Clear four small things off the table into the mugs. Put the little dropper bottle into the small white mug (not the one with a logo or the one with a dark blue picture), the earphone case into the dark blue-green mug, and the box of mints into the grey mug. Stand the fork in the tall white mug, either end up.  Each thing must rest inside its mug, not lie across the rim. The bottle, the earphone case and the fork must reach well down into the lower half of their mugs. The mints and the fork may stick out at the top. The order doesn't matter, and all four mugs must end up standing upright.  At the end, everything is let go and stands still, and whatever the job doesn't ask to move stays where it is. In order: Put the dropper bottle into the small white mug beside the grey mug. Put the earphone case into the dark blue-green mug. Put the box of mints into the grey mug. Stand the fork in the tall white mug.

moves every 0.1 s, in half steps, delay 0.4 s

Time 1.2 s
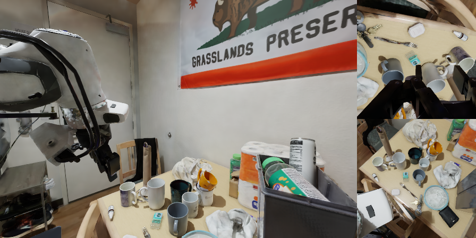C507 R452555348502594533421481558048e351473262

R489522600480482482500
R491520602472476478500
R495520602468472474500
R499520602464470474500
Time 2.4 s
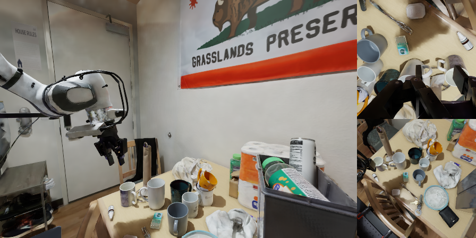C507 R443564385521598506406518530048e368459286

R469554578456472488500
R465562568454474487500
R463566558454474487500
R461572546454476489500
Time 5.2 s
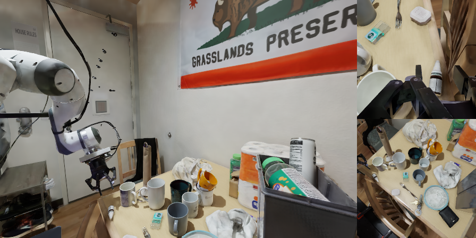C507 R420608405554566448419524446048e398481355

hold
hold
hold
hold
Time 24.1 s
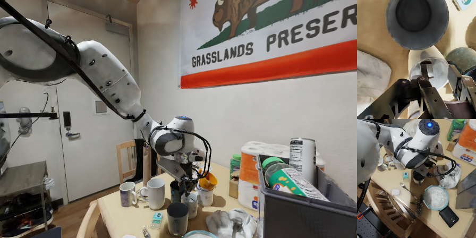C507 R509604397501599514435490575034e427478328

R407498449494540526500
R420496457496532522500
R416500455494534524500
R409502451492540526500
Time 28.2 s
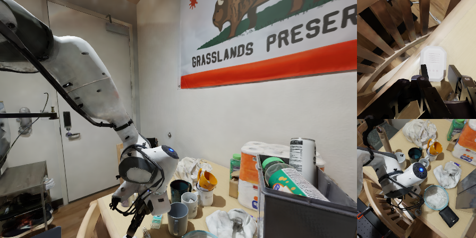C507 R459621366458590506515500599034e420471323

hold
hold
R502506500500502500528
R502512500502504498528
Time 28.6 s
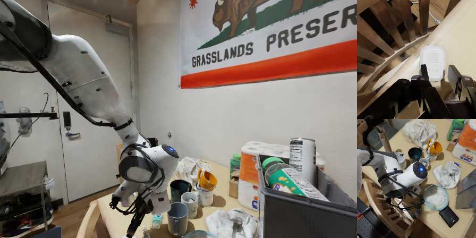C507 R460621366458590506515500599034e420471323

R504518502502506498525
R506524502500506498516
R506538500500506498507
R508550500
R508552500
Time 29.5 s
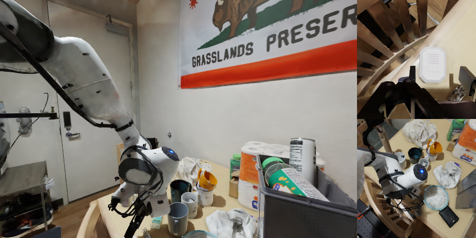C507 R459623366457590508519500598062e421471324

R514538510
R512538508504498496500
R510538508504496496500
R510534508504496496500
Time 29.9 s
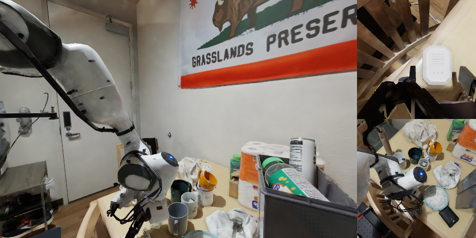C507 R458627365457590507520501598062e423473325

R512530510504496496500
R514526510504498496500
R514522512504498494500
R514522512504498494500
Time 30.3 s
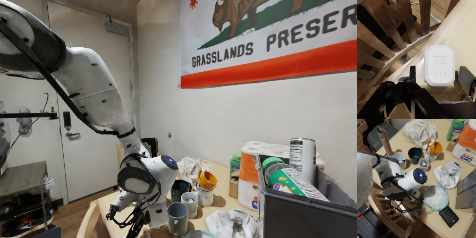C507 R458629365457590507520502598062e424474326

R514522512504498496500
R510520508
R508514506
R506508502
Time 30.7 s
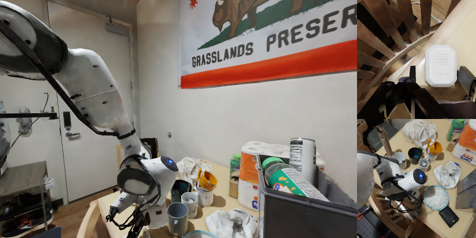C507 R458630365457590507520501598062e425475326

R504502500
hold
R500496500
R498496500
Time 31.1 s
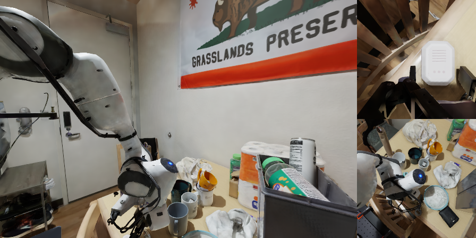C507 R459632366458590508519500598062e426476327

R498496500
R498496500
R498496498
R498496498
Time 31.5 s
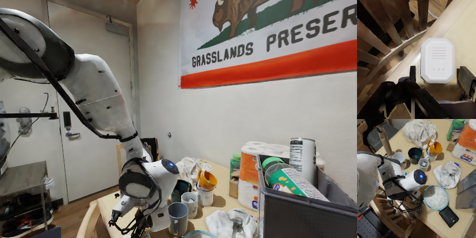C507 R460633366458590509519499598062e427477327

R498496498
R498496498
R498496498
R498496498
R498496498
R498496498
R498496498
R498496498
R496498498
R496498498
R496500498
R496500498
R496498498498500500460
R496498498500500500460
R498498498500500500460
R498500500500500500460
R500500500500500500460
R500500500500500500460
R502500500500500500460
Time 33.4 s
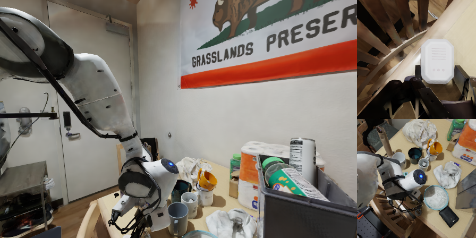C507 R460633366458590509519499598047e427476327

hold
hold
hold
hold
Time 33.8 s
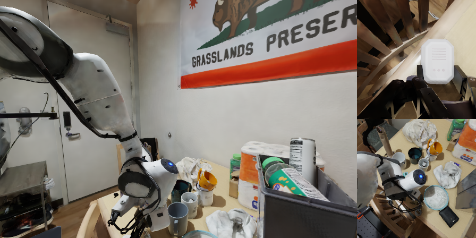C507 R459632366458590509519499598045e427476327

R500474500
R498448498
R508422510504490490490
R516406520510482480490
R528406538512472470490
R535414548514464466490
R547430559514460462490
R555444563512460458490
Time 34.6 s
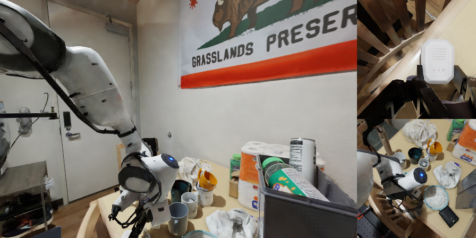C507 R461626367460591510518497598045e423473325

R559454561510460458490
R561460561510460458490
R551472549506468468490
R555470549506468468490
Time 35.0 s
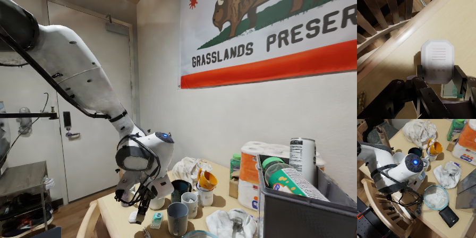C507 R467613376472595513502487599045e414467321

R563466553504466466490
R557472549504472472490
R561470555504470470490
R567468561504468466490
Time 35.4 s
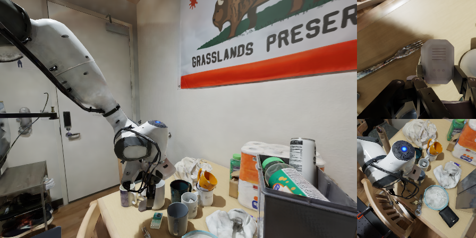C507 R474606384487598515484483597045e410465321

R559474553502472470490
R559476561502470470490
R565480567500468466490
R561486559500472470490
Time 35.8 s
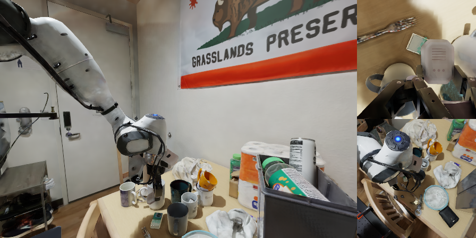C507 R481601390498599517469483594045e409465321

R563496569498470468490
R567502579498468466490
R561508573498472470490
R559514583498478478490
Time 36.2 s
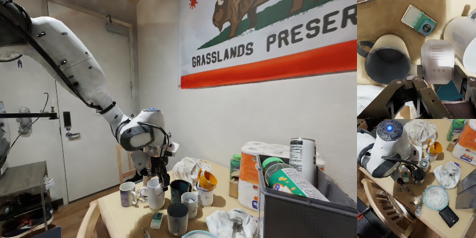C507 R488595397510598519455488588045e409465322

R559518591498484484490
R563518595498488486490
R555520583498492488490
R547528573498494490490
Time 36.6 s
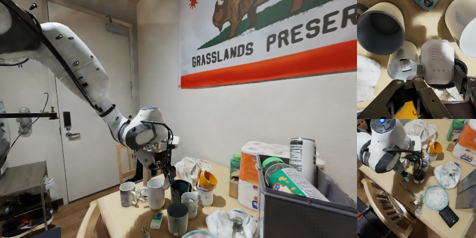C507 R494592405521596520443495582045e411467326

R541532562498496494490
R537532558
R535530552
R529528548
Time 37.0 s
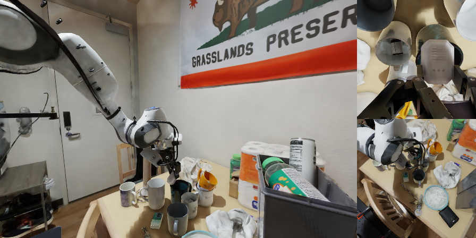C507 R499592415524595522438498579045e414471331

R526526542
R524524538
R522524534
R522524534
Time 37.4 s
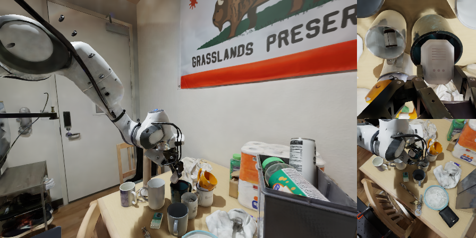C507 R502595421525594522438498578045e417474335

R520522532
R518520526
R516518520
R514518516
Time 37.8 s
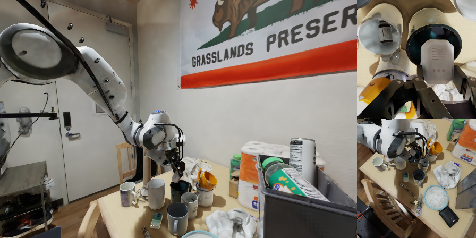C507 R504596424525594523437498578045e418476338

R512516514
R510516514
R508512510
R504506506
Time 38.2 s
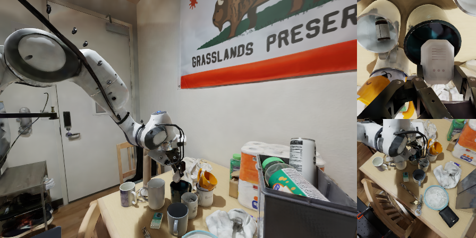C507 R505597426526594523437498578045e419478339

hold
hold
R498496498
R498496498
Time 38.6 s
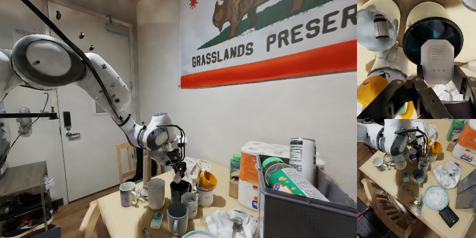C507 R506599428526594521437500578045e420480341

R496498496
R496498496
R496498496
R496498496
R496498496
R496498496
R496498496
R496498496
R496498496
R496498496
R496498496
R498498498
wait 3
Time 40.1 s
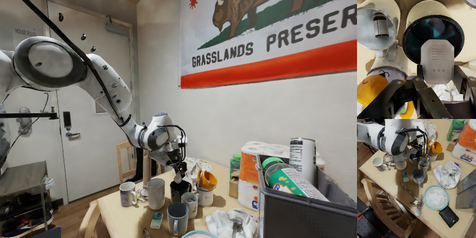C507 R506599428526594521437500578045e421480341

hold
R504508504
R506516506
R508538506
R508562508
R508578508
R512582512
R516570516504500496490
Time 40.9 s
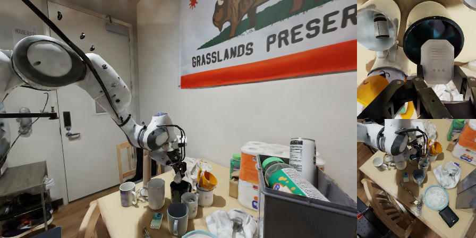C507 R506599427526594521437500578045e421480341

R518558520506500494490
R520548522506502494490
R520540522506502494490
R520536522506500494490
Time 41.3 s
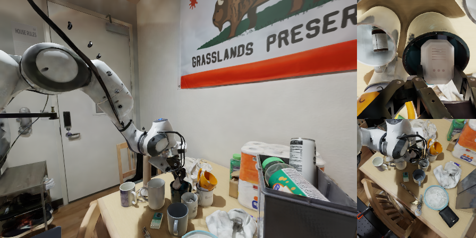C507 R505608426524595519437501578045e423483343

R520532524506500496490
R520530522506500496490
R518528520506500496490
R516528518506500494490
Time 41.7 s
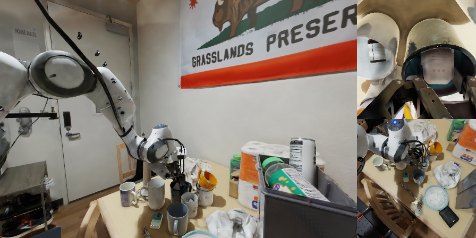C507 R505614426525595519437500578045e424486345

R516526518506500496490
R516522516504500496490
R516518516504500496490
R516514518504500496490
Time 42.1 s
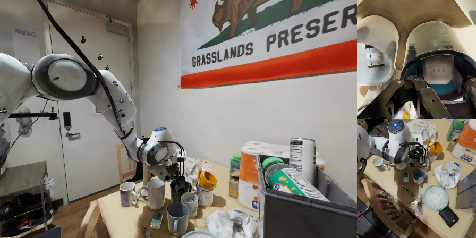C507 R504616426525595519437500578045e425487346

R516514518504500496490
R516514518504500496490
R516512516504500496490
R514510514
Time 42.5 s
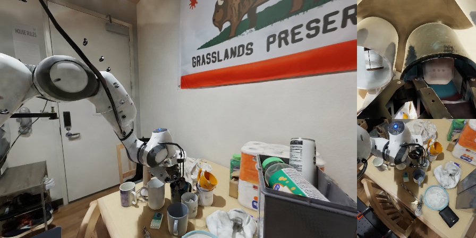C507 R504618426525595519437500578045e425488347

R508506510
R504500506
R500496502
R500496500
R498496498
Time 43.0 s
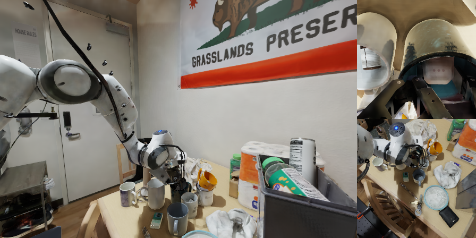C507 R506619427526594521437500578045e426490348

R498498496
R496498496
R496498496
R496498496
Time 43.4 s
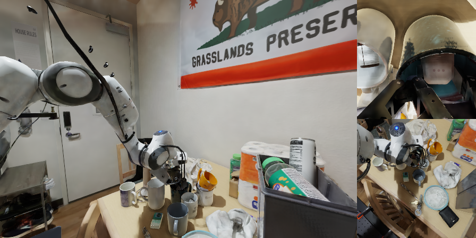C507 R507620428527594521437500578045e426491348

R496498496
R496498496
R496498496
R496498496
R496498496
R496498496
R496498496
R496498496
R496498496
R498498498
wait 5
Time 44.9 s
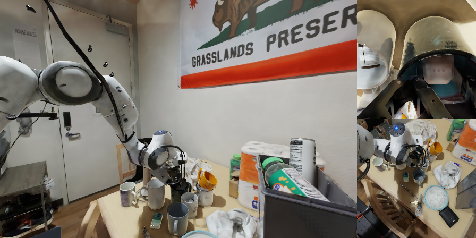C507 R506619428526594521437500578045e426491348

R500500500500500500514
R500500500500500500506
R500500500500500500506
hold
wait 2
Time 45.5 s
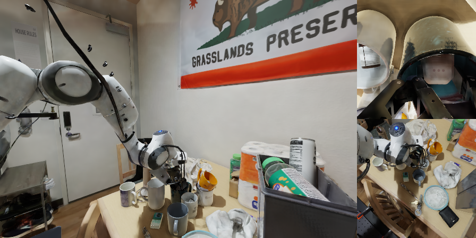C507 R506619428526594521437500578048e426490348

hold
hold
hold
hold
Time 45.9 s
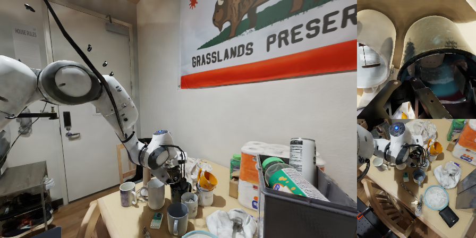C507 R506619428527594521437500578050e426490348

R498476498
R496450498
R490422482500498500500
R482404466498494500500
R465402434498482500500
R451406407498468500500
R435426399498464500500
R427440403498464498500
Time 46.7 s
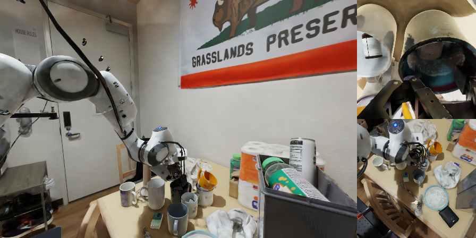C507 R507613428527594522437500578050e425487345

R421452415500466496500
R417468427502466494500
R415480433502466492500
R419490435502468490500
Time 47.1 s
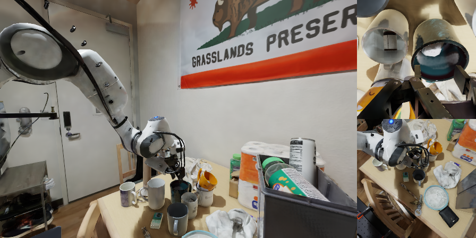C507 R501600417525594525428500570050e420476334

R433504439502470490500
R449514443504472490500
R463522446504474490500
R473526448504474490500
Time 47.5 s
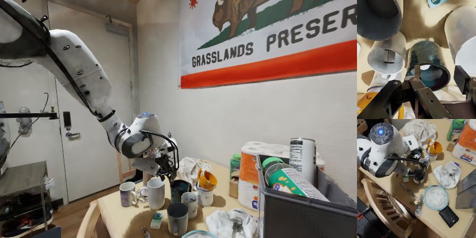C507 R489597407521594528418501558050e413468324

R485542452502474488500
R494556458504472488500
R502566466504472488500
R508556484506478492500
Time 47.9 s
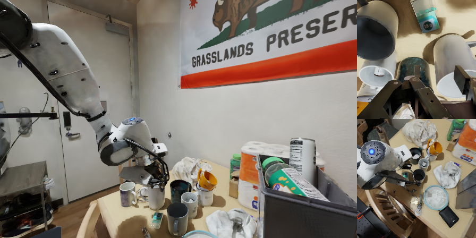C507 R479600398518593532411502546050e410465319

R514554500508482494500
R516546514508484494500
R516542520508486492500
R516536524508488492500
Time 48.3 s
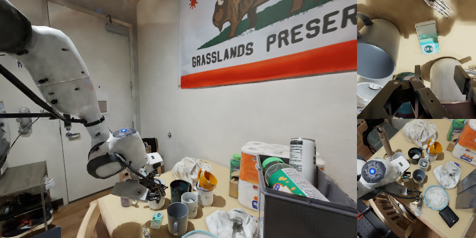C507 R476608389518593533406506535050e415466315

R520532522508490494500
R522526520506490494500
R524522518506492494500
R528520520506492494500
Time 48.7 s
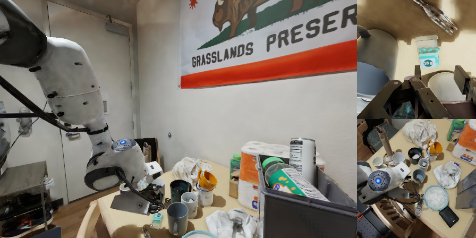C507 R475615386517592535404506529050e424470314

R528520522508492494500
R528518524508492494500
R528514524508494494500
R528508522506496494500
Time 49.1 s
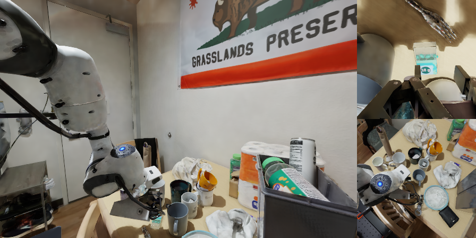C507 R474620386516592536404507526050e428473314

R528504522506496494500
R528500522506496494500
R526498524506496494500
R526498524506496494500
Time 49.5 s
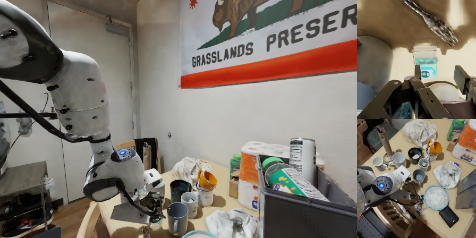C507 R474622386515592537403507524050e431475313

R522502520506498496500
R516504512
R508504506
hold
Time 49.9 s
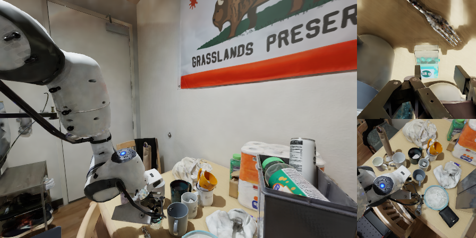C507 R475622387516591537403508523050e432476313

hold
R498496498
R498494500
R496494500
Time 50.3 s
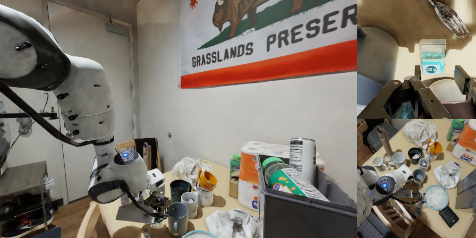C507 R478623389517590539403508522050e434478313

R496496500
R496496500
R498496498
R498496498
R498496498
R498496496
R498496496
R498496496
R498498496
R496500496
R496500496
R496500496
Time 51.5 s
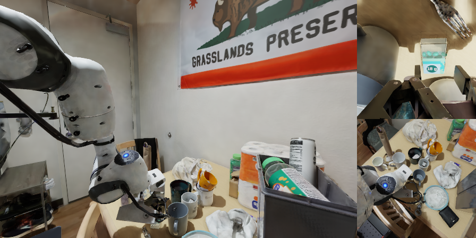C507 R478622389517590540403508522050e435478313

hold
hold
hold
hold
